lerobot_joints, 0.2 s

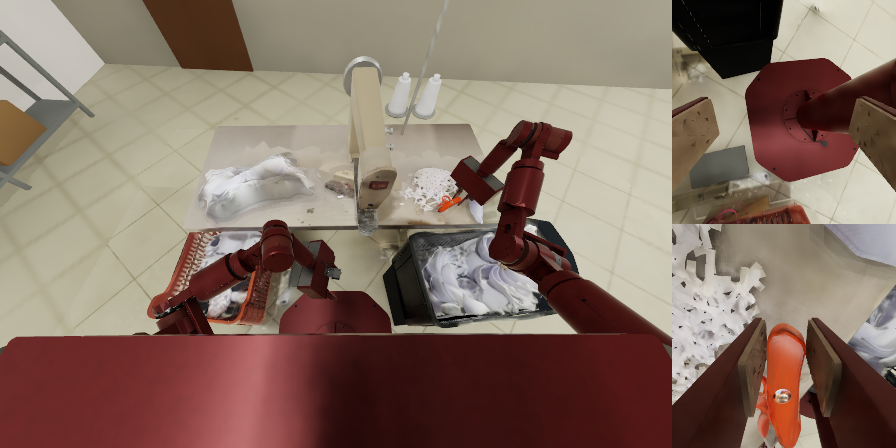R joints 143 -84 -67 -55 -15 107 38, 504 -442 60, -1 0 -100, -88 -48 0, 21. L joints 63 98 -30 -89 -44 88 29, 214 2 29, -23 -46 -86, -97 17 17, 74. Base. Head 0 63. Camera 80 0 703, 45 0 -89, 0 -100 0
{"right_j1.pos": 142.8, "right_j2.pos": -83.6, "right_j3.pos": -67.2, "right_j4.pos": -55.0, "right_j5.pos": -14.9, "right_j6.pos": 106.6, "right_j7.pos": 37.9, "right_grip.pos": 28, "left_j1.pos": 63.3, "left_j2.pos": 97.9, "left_j3.pos": -29.6, "left_j4.pos": -89.2, "left_j5.pos": -44.1, "left_j6.pos": 88.1, "left_j7.pos": 28.5, "left_grip.pos": 100, "forward.pos": 0.0, "left.pos": 0.0, "turn_left.pos": 0.0, "pan.pos": 0.0, "tilt.pos": 63.0}

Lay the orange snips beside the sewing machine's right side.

{"right_j1.pos": 143.1, "right_j2.pos": -84.1, "right_j3.pos": -67.2, "right_j4.pos": -55.2, "right_j5.pos": -15.2, "right_j6.pos": 106.8, "right_j7.pos": 38.6, "right_grip.pos": 0, "left_j1.pos": 63.3, "left_j2.pos": 97.9, "left_j3.pos": -29.6, "left_j4.pos": -89.2, "left_j5.pos": -44.1, "left_j6.pos": 88.1, "left_j7.pos": 28.5, "left_grip.pos": 100, "forward.pos": 0.0, "left.pos": 0.0, "turn_left.pos": 0.0, "pan.pos": 0.0, "tilt.pos": 63.0}
